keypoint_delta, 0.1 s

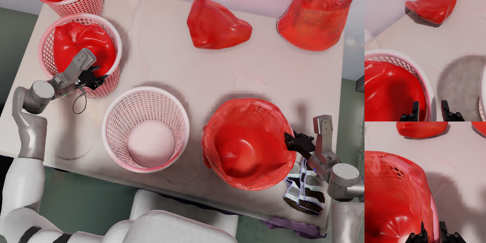R 355 1075 268, -28 68 67, 96 18 22, 18. L -277 1044 475, 49 67 56, 64 17 -75, 34. Camera 1355, 0 96 28, 100 0 0

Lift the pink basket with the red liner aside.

R501484501518502507484495499 L500500500503501497498500503
